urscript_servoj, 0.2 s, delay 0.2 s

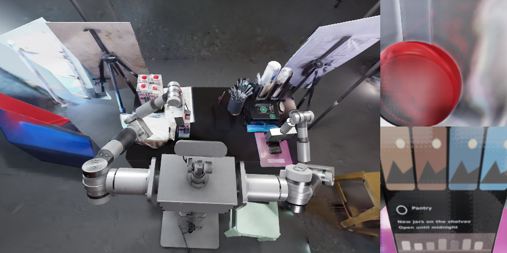R joints 131 -48 -99 -94 50 127 4, 388 -503 68, 0 0 -100, 15 -99 0, 74. L joints -144 -101 145 -100 -53 123 2, 423 82 236, -1 -13 -99, -100 -4 1, 63. Camera -199 33 1310, 48 0 -88, 4 -100 2
servoj([2.2803, -0.8329, -1.7364, -1.6434, 0.8667, 2.2102, 0.0621]) # right
rq_move(19) # right
servoj([-2.5100, -1.7574, 2.5364, -1.7531, -0.9272, 2.1452, 0.0374]) # left
rq_move(53) # left

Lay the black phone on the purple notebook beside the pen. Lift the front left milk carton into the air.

servoj([2.1771, -0.7526, -1.6963, -1.5511, 0.8624, 2.0717, 0.0164]) # right
rq_move(70) # right
servoj([-2.5206, -1.7981, 2.5965, -1.7391, -0.9259, 2.1114, -0.0387]) # left
rq_move(84) # left
